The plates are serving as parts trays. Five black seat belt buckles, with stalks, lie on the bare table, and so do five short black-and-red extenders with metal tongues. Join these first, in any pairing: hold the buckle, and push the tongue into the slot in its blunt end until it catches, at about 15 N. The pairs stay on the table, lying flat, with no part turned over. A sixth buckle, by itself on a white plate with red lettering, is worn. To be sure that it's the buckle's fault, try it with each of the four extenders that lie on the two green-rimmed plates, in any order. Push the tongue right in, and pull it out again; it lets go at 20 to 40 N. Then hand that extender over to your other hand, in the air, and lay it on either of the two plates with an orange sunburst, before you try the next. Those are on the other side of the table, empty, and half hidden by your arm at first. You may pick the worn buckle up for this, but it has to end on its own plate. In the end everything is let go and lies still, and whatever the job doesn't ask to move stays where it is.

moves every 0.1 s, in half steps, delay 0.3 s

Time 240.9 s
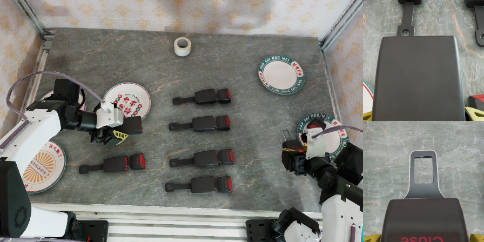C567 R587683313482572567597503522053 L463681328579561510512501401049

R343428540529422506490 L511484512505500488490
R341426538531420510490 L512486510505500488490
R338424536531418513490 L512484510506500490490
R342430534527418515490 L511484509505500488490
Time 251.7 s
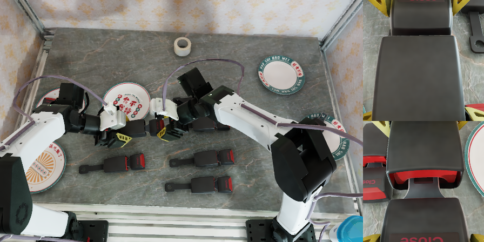C567 R485682329426566488489505599053 L465684327582557507512494401049

R431406470532474548490 L553432503489520467490
R431406473518474544490 L554428496517520467490
R444416476507476535490 L539436494531514476490
R456430486506482526490 L528446498528510482490
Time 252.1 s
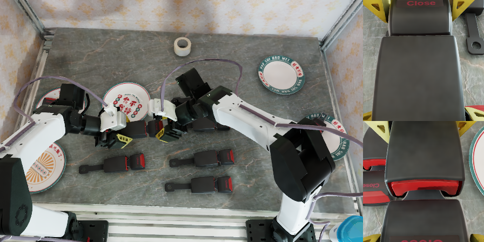C567 R484682328426566487488506599053 L465684326582557506512493401049

R471446497506490518490 L519458503520506488490
R486462507507496511490 L508472506517502496490
R485464505505496512490 L508472506515502495490
R485462505505494512490 L509470505515504495490
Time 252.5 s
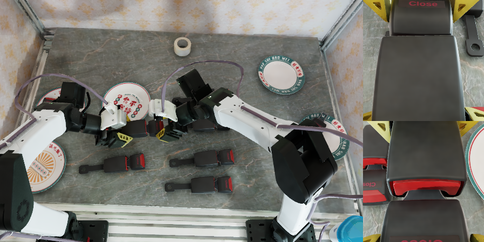C567 R485682328426566488489505599053 L465684326582556506512494401049

R483462504505494512490 L509470505515504495490
R483462504505494512490 L509470505515504495490
R483462504505494512490 L509470505515504495490
R483462504505494512490 L509470505515504495490
R483466504505494512490 L509474505515504495490
R485470503505494512490 L510478503511504493490
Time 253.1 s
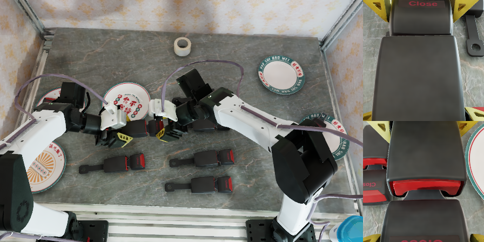C567 R485682328426566488489505599053 L465683327582556507512495401049

R486474501505494512490 L512482502508504494490
R487476500505494512490 L512484502508504494490
R487476500504494511490 L510484501508504494490
R487476500504494511490 L510484501508504494490
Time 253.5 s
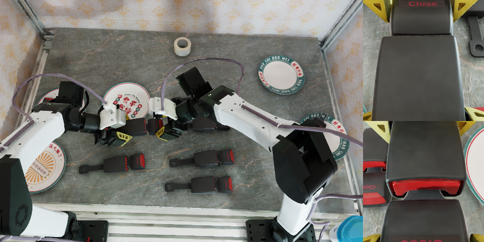C567 R484680329426566488489505599053 L465682327582556509512498401049

R487476500505494510490 L510484501508504494490
R486478498504494511490 L511486499505504494490
R487478497504494511490 L511486499505504494490
R487478497504496511490 L511488499505504494490
R487478497504496511490 L511488499505504494490
R487480497504496511490 L511488499505504494490
R487480497504494511490 L511488499505504494490
R487480497504494511490 L511488499505504494490
R487478497505494510490 L510488498505504494490
R487480497504496511490 L510488498505504494490
R487480497504496511490 L511488499505504494490
R520504507500504494490 L487504502500496506490
R551528517495514478490 L464518506496490517490
R576540522479520466490 L445526509517484530490
R599550526464528456490 L430536511536476541490
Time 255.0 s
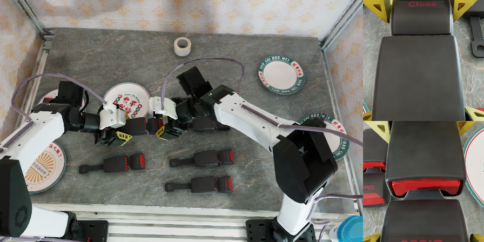C567 R484680329426566488489505599053 L465682328582556510512499401049

R618568525489530448490 L421542506483478541490
R644588525519534440490 L410554507418478541490
R645586527492538438490 L413562515462476544490
R641574523455538438490 L410560510534472550490
R641580510471536438490 L404554492501474548490
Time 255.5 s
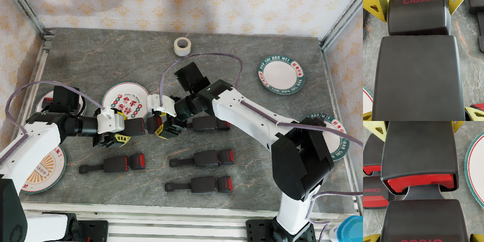C567 R484679329426566486487506599053 L464680327580558514514505401049

R649590516509536440490 L405556498430476543490
R654592529492542435490 L411564518465474544490
R648582524455540435490 L410564513534470550490
R648586511469536437490 L403558494500472550490
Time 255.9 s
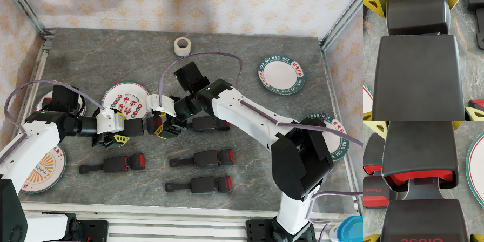C567 R484678329427567486487506599053 L463680327579559514513505401049

R641588513508532444490 L413546500432478537490
R597564488492520457490 L446528530475484526490
R557526483464514472490 L454530516541484532490
R539504504480512480490 L463528476525488526490
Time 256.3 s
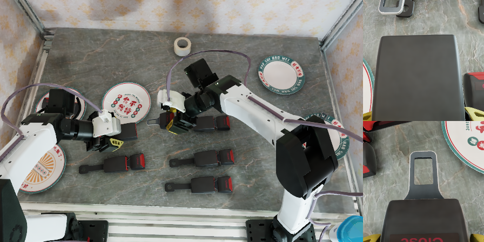C567 R495684335436576493501510599053 L457685326572568515519503402049

R544522495496508480490 L467512496487490518490
R560546475494508476490 L472506536477490512490
R560544475494508476490 L471518522477490512490
R553522493500510479490 L474524496480490512490
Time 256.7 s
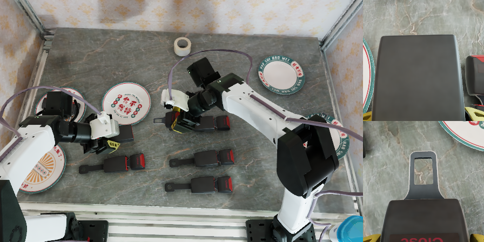C567 R497684336440580494504511599053 L454687325568571519521506402049

R551518496501510480490 L474524491481490513490
R552518494501510480490 L474522494484492513490
R552518494498510480490 L473522498484490513490
R544514495499508483490 L474520499487492512490
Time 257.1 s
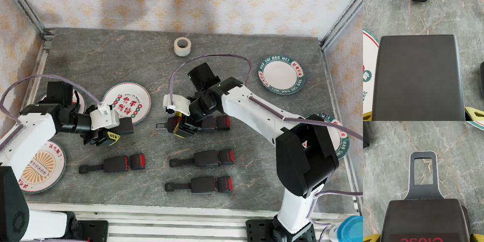C567 R499688334442581491505514599053 L454686329568571518521504402049

R534510500499506486490 L478516505491492511490
R527510496499504489490 L483508504495494509490
R516508493497502492490 L492504503498496506490
R508506494 L496502502
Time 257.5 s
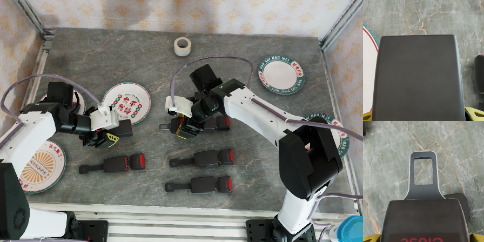C567 R502689333445583494507512599053 L452688328566574515523499403049

R503502497
hold
hold
hold
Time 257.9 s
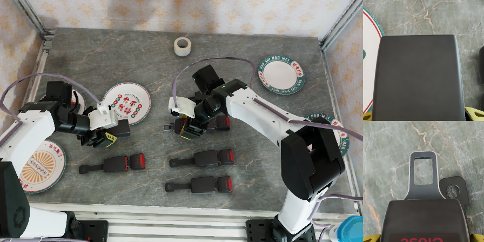C567 R505690333448586494509512599053 L451688328563576515525498403049

R497498503
R497498503
hold
R496498502
R496498502
R496498502
R493474484502484510490 L509492505510508485490
R489448467504466520490 L513486509522516471490
R494442448504452529490 L521494537518518463490
R498436438506446536490 L531504563514518462490
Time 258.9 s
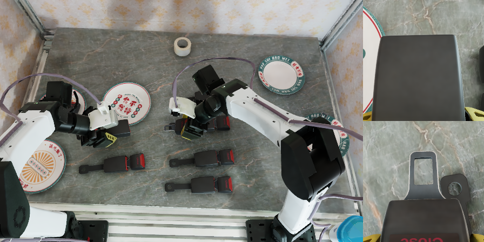C567 R505690332449586493509513599053 L450689328563576515525498403049

R486448446500442537490 L540510595509516465490
R472466450493440536490 L546500615512514468490
R441482483490442533490 L551490628519516474490
R416500515487448528490 L556486629522516477490
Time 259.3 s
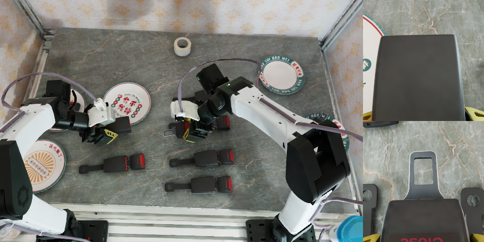C567 R505684327442580484488510599053 L451692334572568512522494403049

R407516532489456522490 L555498605521516481490
R412516530490464518490 L548510583517514483490
R427518514491474513490 L536520541509510487490
R444524507489482509490 L528524513503508487490
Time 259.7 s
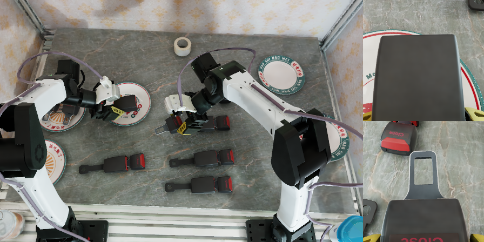C567 R497679332436572471462504593053 L455694356578561513517499401049

R469528490485488503490 L525514495501506490490
R483528480484492500490 L526508491501506490490
R491524471483494499490 L526500491502506488490
R489522472484496500490 L525500490501506490490
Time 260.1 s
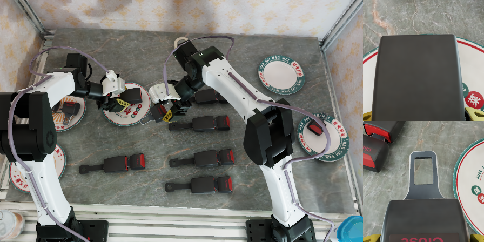C567 R486680340435568467451496587053 L457700364579560513515501401049

R488522474484496500490 L523500488499506489490
R488522474484496500490 L524502487499506489490
R491522477486496498490 L524500487499506489490
R495520485488498498490 L523498488501506490490
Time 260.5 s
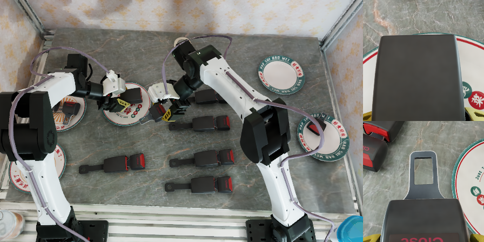C567 R485680340435568465450497587053 L458700364579559513515502401049

R498510493 L522500487499506492490
L515502489498504493490
R502496501 L506504492
R500496503 L501504496
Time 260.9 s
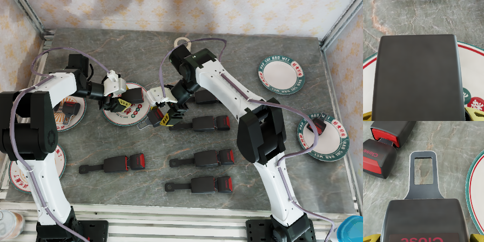C567 R484683337437566460449503586053 L459700364581557512513502401049

R500496503 L498504499
R502496504
R502496504
R500496503
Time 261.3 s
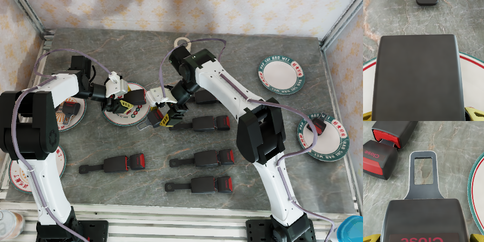C567 R484683337436566459449504586053 L461700362583555510512501401049

R500498503
R500498503
hold
L497508500
L497518500
L497516500502500501537
L498512499502500501537
L497506500502500501530
L493512499499498507500
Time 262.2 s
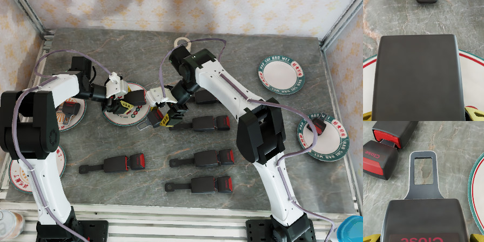C567 R484683337436566459449504586053 L461701362583555510512500401051

L491516498498498509500
L490518497497498510500
L490518497497498510500
L488488492494498510500
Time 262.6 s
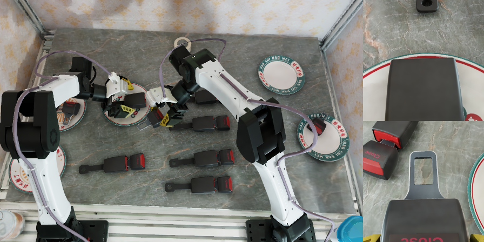C567 R484683337436566459449504586053 L462700363585551511511502401084

L488456487491498511500
L487428494497496510500
L485396508507492511500
L479380497517486511500
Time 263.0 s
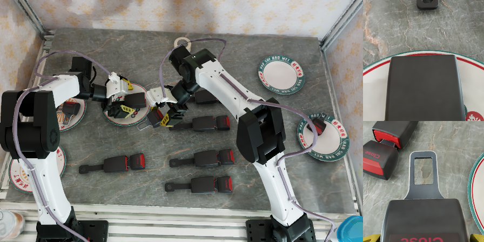C567 R484683337436566459449504586053 L462701362584553510512500401084

L473380477518480510500
L471418433507472511500
L467458409498464512500
L471488404491456513500
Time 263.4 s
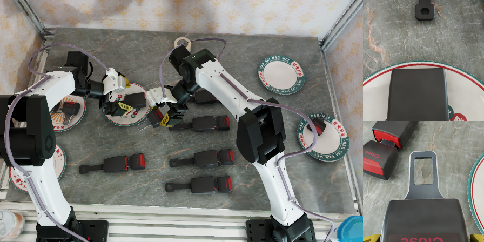C567 R484683337436566459449504586053 L461691360582556513514502401084

L475492413493450515500
L483486443499442517500
L490482468501434517500
L537480481505450512476
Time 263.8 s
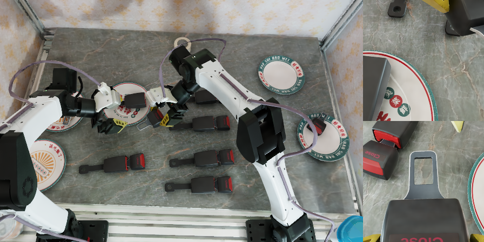C567 R484683337436566459449504586053 L458686341577560521528498404084

L574482481509466508476
L585478512510480503487
L576470541512486502500
L545478552510486501500
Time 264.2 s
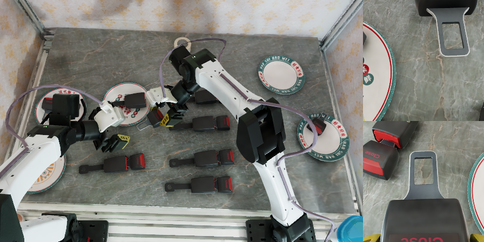C567 R484683337436566459449504586053 L461686328566567534548497412067

L532488546506490502500
L519484537510492501500
L511476536513494500500
L507468538516492500500
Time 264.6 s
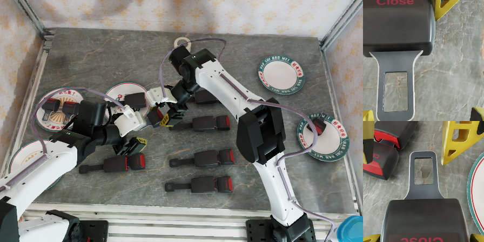C567 R484683337436566459449503586053 L472687326564569533548496413061

L506468536516494500500
L506468536516494500500
L507466535515494497500
L505470531514496499500
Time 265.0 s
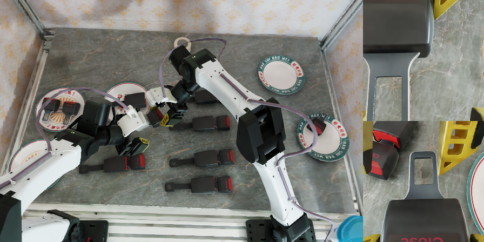C567 R484683337436566459449503586053 L473689326563571531549494413061

L504482520508496499500
L502490510
L500496503
hold
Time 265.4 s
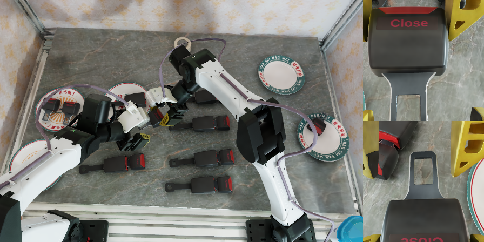C567 R484683337436566459449503586053 L474686330563569536551499414061

hold
L500498500500500500460
L500498500500500500460
L500500500500500500460
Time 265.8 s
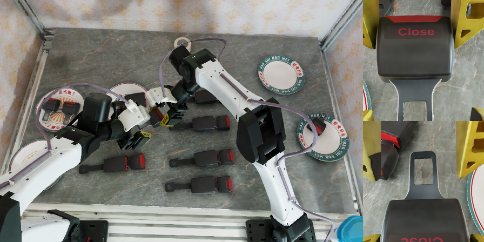C567 R484683337436566459449503586053 L474685331562568538552500414061

L501500496498502499478
L501500496498502499480
L501500496498502499480
L501500496498502499480
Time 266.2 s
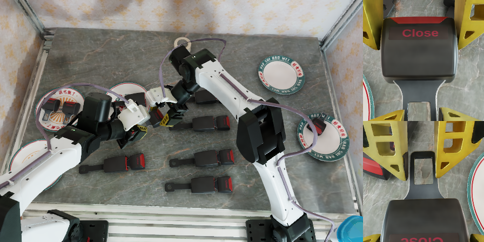C567 R484683337436566459449504586053 L474685332562568539552501415021

R502500501502500501528 L501500496
R502500501502500501528
R500500500500500500524 L501500496
L501500496
R503500497
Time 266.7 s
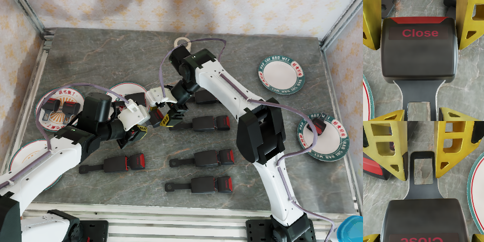C567 R484683337436566460449503586067 L474685332562568539552501415021

hold
R507482516507504504500 L473496495500490500490
R510464538513510509500 L447490491500478500490
R525462542516520509500 L413496479499454502490
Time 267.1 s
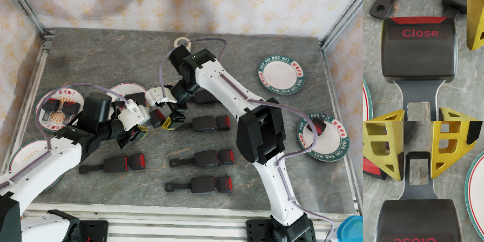C567 R484683337436566460449502586079 L474685331563568538552500414021

R540464545515530507500 L391510465496436502490
R560478525507540504495 L384530454490422505490
R567492517503546503495 L383540455488412505490
R571504506502552501500 L386540458488408505490
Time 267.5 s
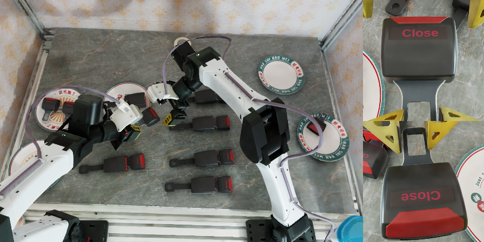C567 R485680340432565466453497588079 L468682330560566545560501420021

R570504504503556503500 L386540461490404505490
R578504498502562501500 L385536462493404505490
R583502495502568501500 L388534459495404506490
R596504490502572501500 L389530458498404506490
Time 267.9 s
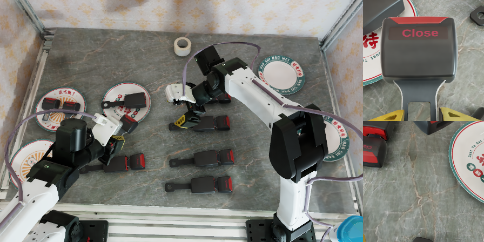C567 R498678338427565480473499596075 L454684322540568562585498447021

R604508486499576502500 L389528458499406504490
R610512491499578502500 L389528458499406504490
R612514495500578500500 L387526457500406506490
R614516502500578500500 L393528453499408507490
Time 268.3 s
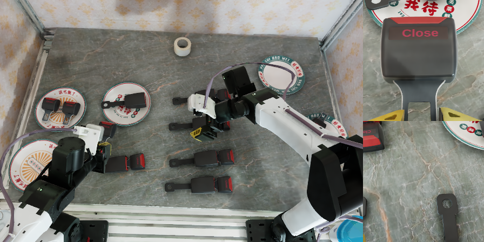C567 R513678330425566502504502600075 L442685316514568572599497483021

R617518505500580500500 L394526452501408508490
R617520508498580499500 L396522453503410508490
R618522506498580499500 L397512454505412510490
R621520506500580497500 L399508456505414510490
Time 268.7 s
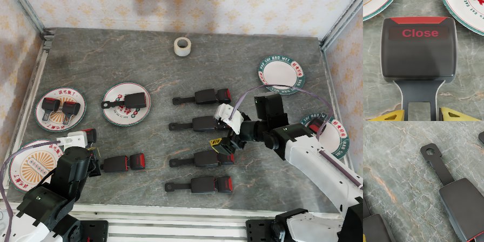C567 R529679325430567525536504593075 L433687311492569572599495516021

R622520504500580497500 L402500458505416512490
R625516507501580498500 L403490462508416512490
R625514507503582497500 L402484467510416513490
R628510510504582498500 L404484471512416513490
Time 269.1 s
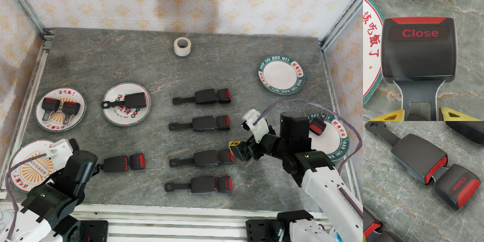C567 R550681323447567551572504569075 L422691304466572560583494555021

R630506511507582498500 L407486473512420513490
R636510516507584498500 L412492483515424513490
R639512519505586497500 L414496490517430514490
R641508526507586498500 L424518485509444518490
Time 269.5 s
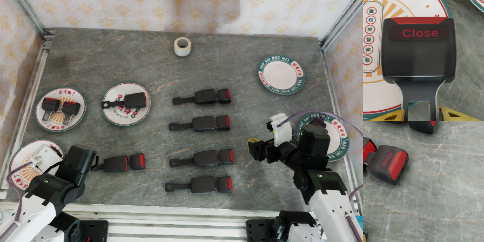C567 R568681322471566569593503536075 L412693300447573543556492582021

R643500530510588498500 L433532483503456518490
R642502531508586497500 L450536478499474520490
R639502531508584497500 L462538470493484520490
R632492536511578493500 L470530464490492521490
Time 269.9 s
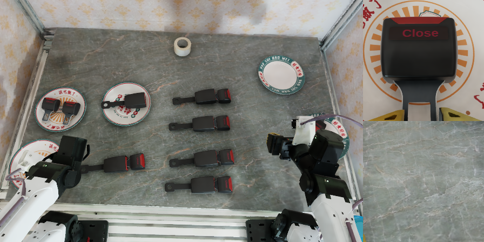C567 R586682324500566575600503498075 L402697297437574523526493596021

R627476542515572492500 L470520464489492522490
R613466552520560488500 L472508468492494522490
R601470552519548487500 L473504469492494519490
R575494538511534491500 L476502466492494519490
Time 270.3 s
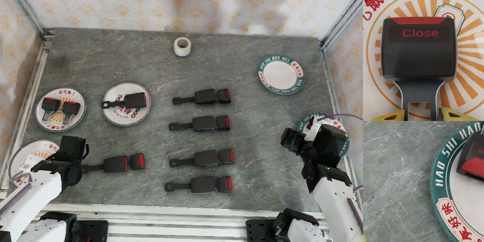C567 R602689325525571566593503462075 L400703296436575517520495598021

R557512525504526493500 L476502466490494518490
R541506517504518493500 L476502466490494518490
R534494516506514492500 L476502466490494518490
R531480516511512491500 L478502471491496516490
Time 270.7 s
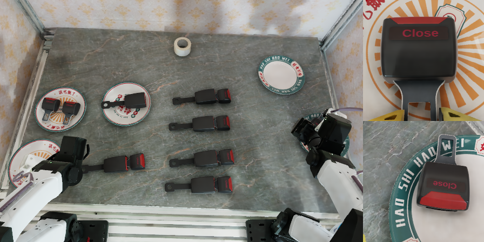C567 R613690330537571560584502446075 L400703297434574517520495598021

R531480516511512491500 L484500479494496513490
R530482515511512491500 L489496488496498507490
R530482515511512491500 L494496495
R525484514508510491500 L495496496
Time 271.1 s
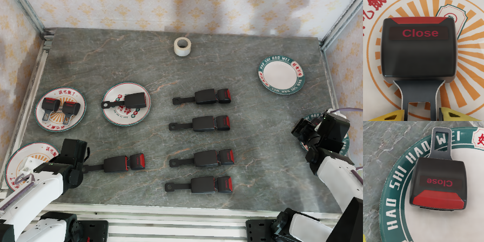C567 R614692330538572558583502444075 L398704294431571515519498598021

R518488510505506494500 L497496497
R510492506504504495500 L498496499
R503496503
hold
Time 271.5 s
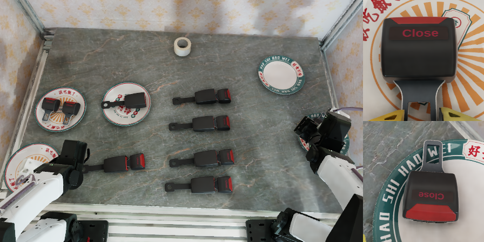C567 R616691331542569559581501441075 L397704293429569513518499598021

R497504497
R496506499
R496504499
R496504499
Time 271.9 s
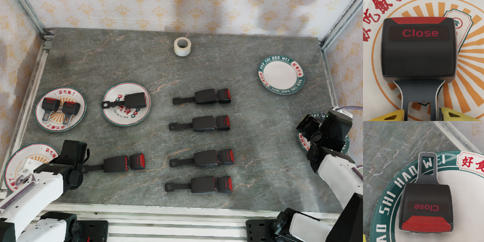C567 R618689332545567559579501439075 L397704293429569513518500598021

R496502499
R496504499
R496502499
R498504499
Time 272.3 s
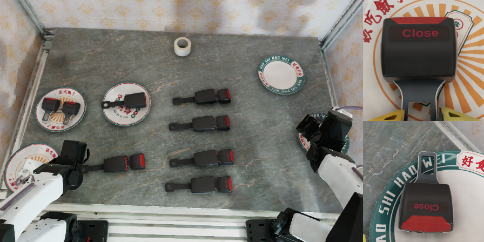C567 R618690332545567559579501439075 L397704292429569513518500598021

L500500503500500500514
L500500503500500500514
R497502497 L500500503500500500512
R498502499
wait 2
R497502500 L504472495494502500500
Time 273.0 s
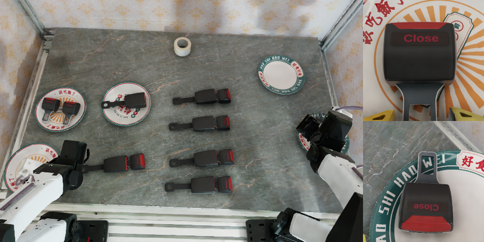C567 R618690332545567559579501439075 L397704292428569513518500598033

R496502499 L505442488487506502500
L527426512497524500500
L548426536508542499500
L568454540504562501540
L577476539500570503540
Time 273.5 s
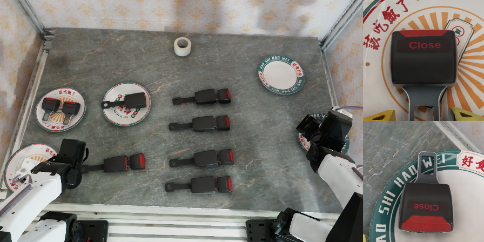C567 R618690332545567559579501439075 L397699292428569513519501598033

L584486543499576502530
L589494544499582502511
L594498546502586501506
L605502553503592497500
